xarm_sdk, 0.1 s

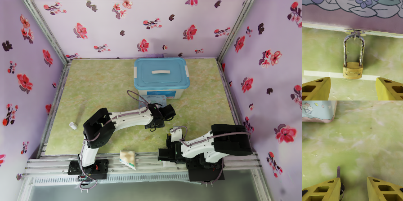R 156 -160 21, 82 -5 -57, -1 -100 9, 28. L 217 -44 53, 30 0 -95, 7 -100 3, 49. Camera -149 1 935, 51 -4 -86, -5 -100 2
right.set_servo_cartesian([155.8, -160.3, 20.8, 171.4, -54.9, 6.7])
right.set_gripper_position(254)
left.set_servo_cartesian([217.4, -44.4, 53.1, 178.4, -17.5, 4.5])
left.set_gripper_position(447)

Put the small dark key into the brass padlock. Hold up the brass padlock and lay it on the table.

right.set_servo_cartesian([160.9, -145.8, 33.2, 179.4, -59.4, 0.0])
right.set_gripper_position(251)
left.set_servo_cartesian([209.2, -40.4, 49.1, 181.3, -15.6, 3.7])
left.set_gripper_position(446)
